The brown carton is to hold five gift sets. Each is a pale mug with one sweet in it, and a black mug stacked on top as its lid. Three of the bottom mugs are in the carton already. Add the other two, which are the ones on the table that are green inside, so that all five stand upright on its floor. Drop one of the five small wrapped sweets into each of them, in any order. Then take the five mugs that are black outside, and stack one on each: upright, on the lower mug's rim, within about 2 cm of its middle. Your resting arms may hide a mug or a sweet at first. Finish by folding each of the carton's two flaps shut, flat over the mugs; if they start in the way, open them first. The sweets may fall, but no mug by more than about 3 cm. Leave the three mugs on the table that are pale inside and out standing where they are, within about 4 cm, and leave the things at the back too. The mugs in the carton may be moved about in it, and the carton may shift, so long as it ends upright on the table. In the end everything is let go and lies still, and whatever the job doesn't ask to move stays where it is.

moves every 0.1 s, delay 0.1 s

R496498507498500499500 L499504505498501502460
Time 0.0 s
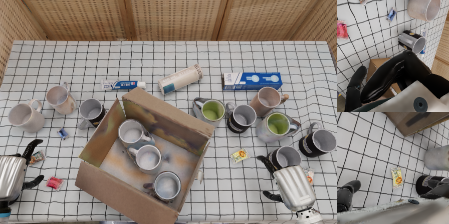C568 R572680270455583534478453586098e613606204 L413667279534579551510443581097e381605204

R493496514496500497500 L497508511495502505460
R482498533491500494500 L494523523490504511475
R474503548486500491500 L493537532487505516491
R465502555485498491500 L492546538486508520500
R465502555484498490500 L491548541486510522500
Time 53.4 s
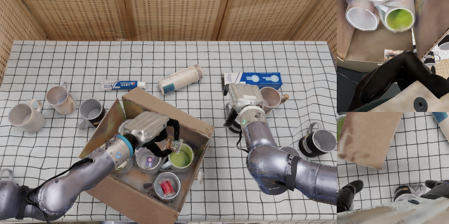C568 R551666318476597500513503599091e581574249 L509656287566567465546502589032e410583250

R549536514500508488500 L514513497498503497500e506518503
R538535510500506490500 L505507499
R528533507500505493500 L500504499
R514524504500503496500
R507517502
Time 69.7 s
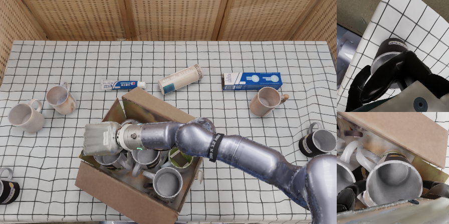C568 R461666285500600492400500498078e560597256 L366693260507600505448499585078e382604181

R500508500499500500519 L501502499500500499460
R500505500500499500519 L501502498
R500503500500500500514 L502493498
R502503498499500499505 L502485499
R502504498 L505463506498503500490
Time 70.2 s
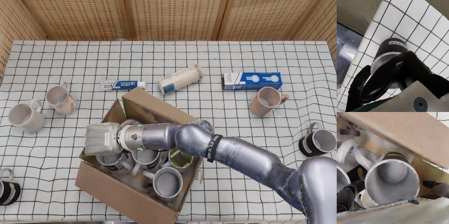C568 R461667286499600491400499499086e559599255 L368692259509600504448501586078e381599182

R502503498 L507445512497505501490
R502494499 L518439522496510502490
R502485499 L527442526494513502490
R521477502500508500508 L535446530495517501490e510430535
R543475503499516501508 L539449531496519500490e519433530
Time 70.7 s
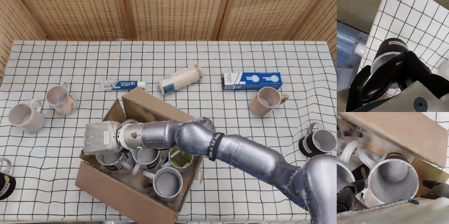C568 R463661285499599489400499503088e564592254 L379666268508599493465510593079e381573191

R562483507500521500505 L545456528497522500490
R568490506499523500500 L549459528499523499490
R571495505499524500500 L554464526501525497490
R571496506499525500500 L556468525503526497490
R571499505498526500500 L557473524504525497490
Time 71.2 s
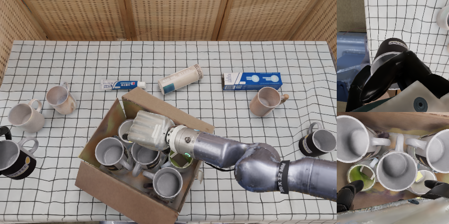C568 R496655289492599488410498544090e584572246 L404647281508599487505512599079e389552200

R570500505498526500500 L558476524504525497490
R570502504497526500500 L560478523504524496490
R569504504497525501500 L562480522505523496490
R570506505497525501500e514487479 L563484522505523497490
R570508504497526500500e509488482 L563486522504522498490
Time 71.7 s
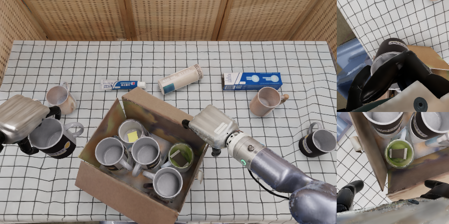C568 R532656292484598488440500580090e595562234 L435638292510599490546504589079e391553209

R570510505498525499500 L564489522504522498490
R568512504496525501500 L565492522505523498490
R568514504496525500500 L562505522504526499490
R569514505497525500500 L559515523503529500490
R568516505497525501500 L540537516501525501490
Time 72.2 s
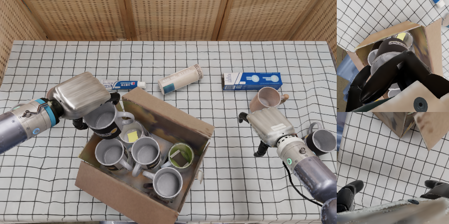C568 R563661294480597491476504597090e600560228 L463637303508599493576498564079e394561226

R569517505496525501500 L524553511501519502490
R568518505496525502500 L509554504499510502490e503555519
R567519504497525502500 L506543501499505501490e501546509
R566519504497524502500 L501528503502503501490
R566520504497524503500 L500517502
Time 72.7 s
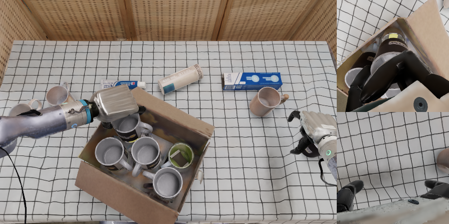C568 R601671298472596497525511596090e602565227 L471662307503600492590501544079e397584240

R565521504498524503500 L501505502
R564522503498524503500 L501499502
R552522503498520502500e494520517 L500497503
R542521504499516502500e493522517 L500497503
R523519503499508501500 L501497502
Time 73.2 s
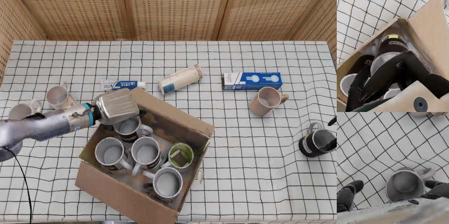C568 R630681300468595506559515579091e602574232 L471664307504600492590501544079e397588240

R512515501499504500500 L501497502
R503509500 L501498501
R501503499 L500498501
hold
hold
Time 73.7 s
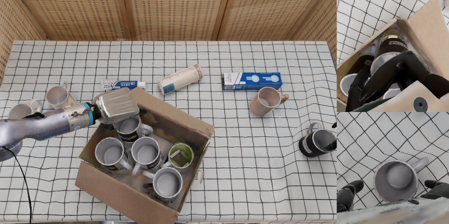C568 R633685300468595506562516577091e600580235 L472663307504600492590500544079e397589240

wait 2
R500507500 L498505501
R500514500 L496511502
R499520500 L496514501
R499520500 L499513499
R499515500500500501492 L500508499500500500518
R500510500500500500492 L500505499500500500518
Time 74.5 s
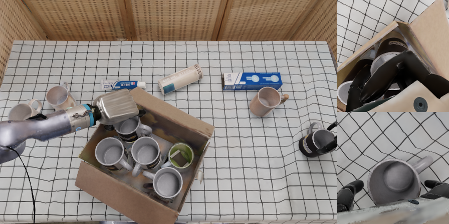C568 R633693300468594506562516577091e601585235 L471668308504600493590500544079e397592240

R500505501501500500460 L499503500500500500514
R499503501501500500460 L499503499499500500505
R500502500500500500460 L498503498
R499502500500500500460 L499503498
R499502500500500500460 L499494498
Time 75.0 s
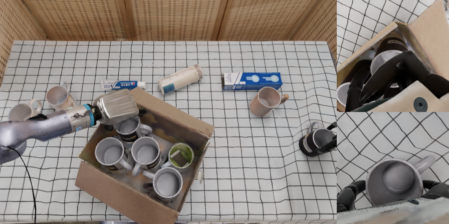C568 R633694301468595507562515577081e601587235 L471668308504600493590500544085e396591239

R499502499 L499485498
R497493499 L492477484509504504509
R496484499 L485475468517508508509
R482467500501495501490 L476481455524511510506
R468456500502491500490 L471485451529512510500
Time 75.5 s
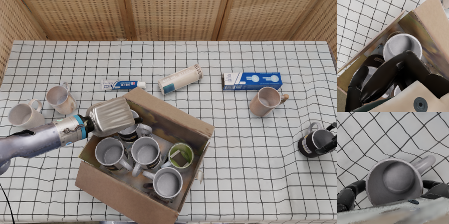C568 R630689299467594505560517578081e601581234 L466657297494599516594500533090e389590224

R452456499502488501490 L470492449528511507500
R445459498503487501490 L472495452527510505500
R443461497503486502490 L473501452524510503500
R443461497503486502490 L473504452523511502500
R443460498503486501490 L473509451521511502500
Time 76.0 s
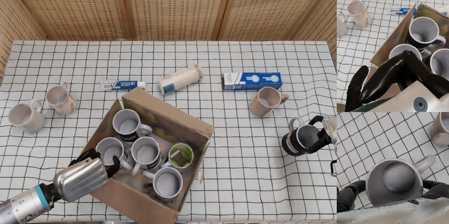C568 R602669296463593500540516590081e599561228 L452655272492576565599501510090e385608182

R443460498502486501490 L474512450520511502500
R443460498502486502490 L476519452520511501500e538525461
R442461497502486503490 L477525455521511501500e530525481
R440463497502486502490 L484534464521509502500
R440464497502486502490 L489540472520508502500
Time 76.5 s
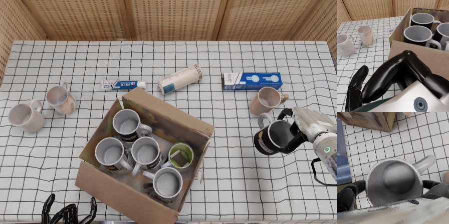C568 R573651293462592492515515598081e592547223 L439666250503542591599510492090e400623164

R438467496502485502490 L497542485518507501500
R437470496502485501490 L501541495516506501500
R434476495501484500490 L505531508512504500500
R433480495501483499490 L507523516507503500500
R432489494500483498490 L507510517505502500500
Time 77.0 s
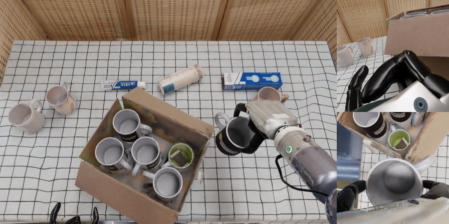C568 R541638290465592482487514598081e581538223 L438684250510514598598517487090e404635178

R431495494500483496490 L507502514
R442502496500485495490 L504499507
R452506498501488495490 L501500503
R472509499501493497490
R484509500501496499490
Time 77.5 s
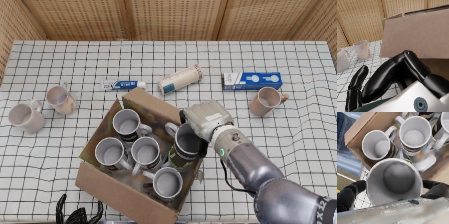C568 R514640286477594474465517592081e568538231 L440685253511513598598517486090e404638184

R495505502e491502505
R498500502e494499500
R500498503
R499498502
R500498502
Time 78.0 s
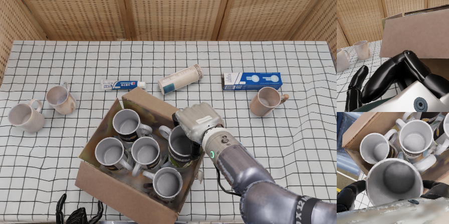C568 R513642287478594475464516592081e565539233 L440685254511513598598517486090e404638184

R500498502
R500498502
R500499502
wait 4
R500506499
R500512499
R501527497
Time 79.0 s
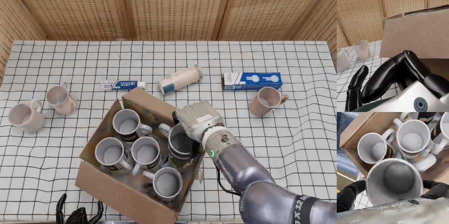C568 R513643288477594476464515592081e565542236 L440685254511513598598517486090e404638185

R500538497
R501543496
R500542497
R500535499
R500529498
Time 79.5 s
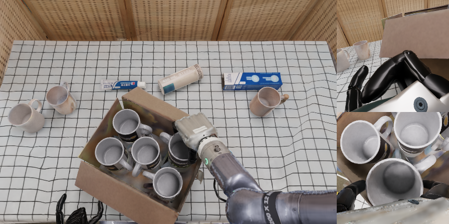C568 R513662287478594475464516592081e565555247 L440685254511513598598517486090e404638185

R500520499
R500514499
R500508500500500499516
R501504499500500499516
R501502499500500500512
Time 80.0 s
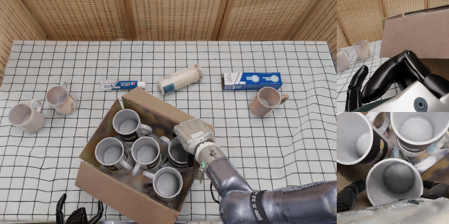C568 R513668287478595476464515592084e564562251 L440685254511513598598517486090e404638185

R500502498499500500505
R500494497
R500484498
R510474503501505509508
R519469507501511517508
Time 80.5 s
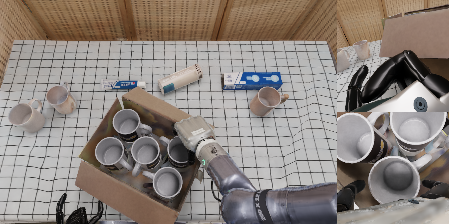C568 R513662288472593477466513593088e570561247 L440685254511513598598517486091e404638185

R534480511501515523506
R536489513502516528500
R542502512502516528500
R541505514504515528500
R540512512505514527500
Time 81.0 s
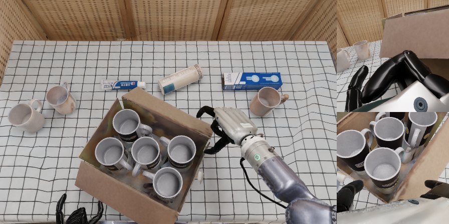C568 R530655297426567495491497600091e598575233 L440685254511513598598517486091e404638185

R539516512507513525500
R534524513509513524500
R531530514511512523500
R521537514511511519500
R514542515512510515500
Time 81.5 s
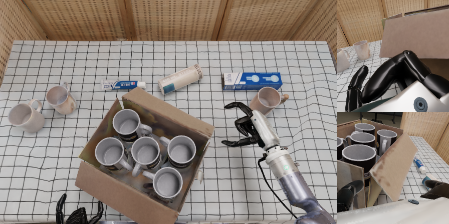C568 R546663304407529520516483597091e608608216 L440685254511513598598517486091e404638185

R503539513510508512500
R497537511508506507500
R493526509507504506500
R491520506505502503500
R490512505503501501500
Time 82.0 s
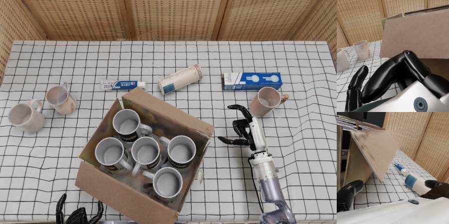C568 R548680311407506535532472590091e588634218 L440685254511513598598517486091e404638185

R490507504
R493503501
R497501500
hold
hold
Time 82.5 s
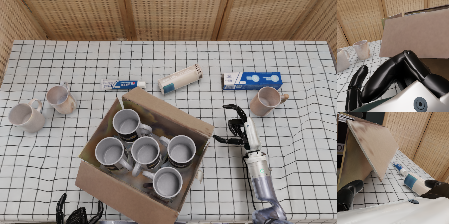C568 R545682312407506535532471590091e581638220 L440685254511513598598517486091e404638185

R491499502 L502498506
R483496505 L503496512
R475489509 L504494519
R474485513 L505493521
R489475520500499500500 L502488514
R504468525500499497500 L498484505
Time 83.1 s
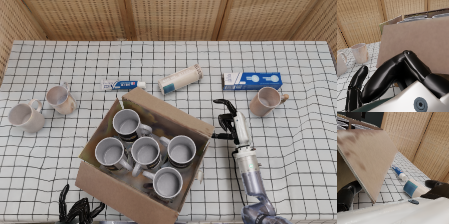C568 R536677316407507535532471590091e583635222 L442682260512514598598516486091e404637184

R511459522500499494500 L491477491498499501500
R504454514499498494500 L487470482495499502500
R497452501500497495500 L489462483494499503500e485469461
R493452491500497495500 L492458488494499503500e484466466
R487459479499498495500 L498456499494499502500
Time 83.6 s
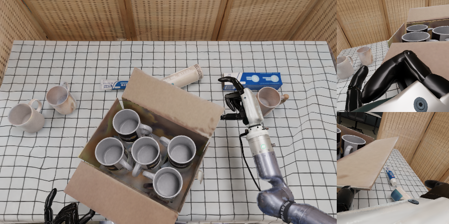C568 R538657323408519533526467591091e596621225 L439667256511522597598516485091e399628172

R483464471500498496500 L502456507493499502500
R478478463500498497500e513493483 L508459519494499503500
R477488459500498496500e508502483 L512465527494499503500
R476504459499498496500 L516475535494499503500
R477516461499498495500 L518482539494500503500
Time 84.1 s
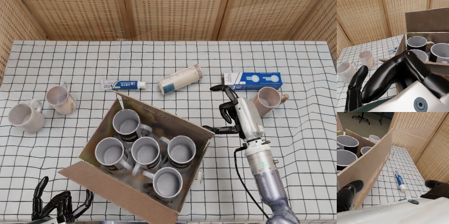C568 R528645305410530531518463591091e604616219 L444646265508537592597517484091e390616172

R482525470499498495500 L520495540494500503500
R487527479500498496500 L520505541494500503500
R494522489500499497500 L518520536493499503500
R497514494500500498500 L515528532493499503500
R499506498 L511531521493500502500
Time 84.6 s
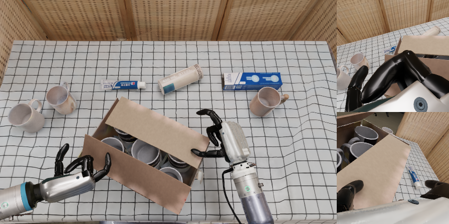C568 R522656295411536529514462591091e602622215 L453652284506550586597518483091e385615190

R499503498 L507528513494500502500
R501490498 L503520506496499501500
R503480498 L501512503498499501500
R522465494 L500506502
R540458489 L500502501
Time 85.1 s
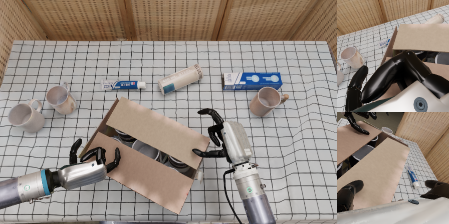C568 R525648294411536528514462591091e605616213 L455660287505555583596519482091e385616198

R549467489 L498491500
R547479488 L496480499
R534491490 L476466495
R522496493 L458458490
R509499496 L451467487
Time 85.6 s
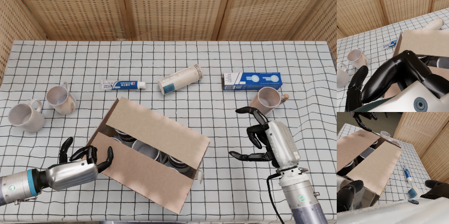C568 R545637289411536529514462591091e615597204 L446648285505555583597519482091e383611195

R504501499 L452479487
L465490490
L477494494
L489498497
L496499499
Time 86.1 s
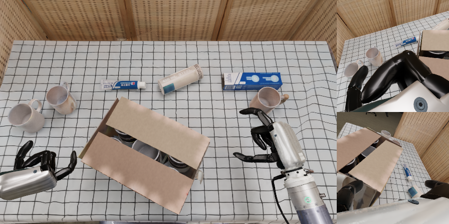C568 R546637289412537529514462591091e615596203 L431642281504555583597519482091e380604190

hold
hold
hold
hold
hold
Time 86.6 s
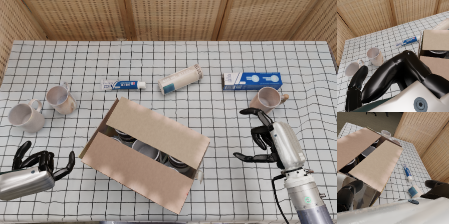C568 R546638289412537529514462591091e615596203 L431642281504555583597519482091e380603190

hold
hold
hold
hold
hold
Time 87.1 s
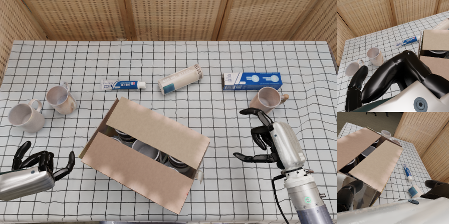C568 R546638289412537529514462591091e615596203 L431642281504555583597519482091e380603190

hold
hold
hold
hold
hold
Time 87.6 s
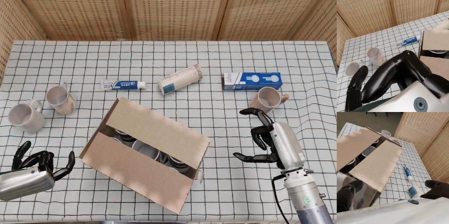C568 R546638289412537529514462591091e615596203 L431642281504555583597519482091e380603190

done
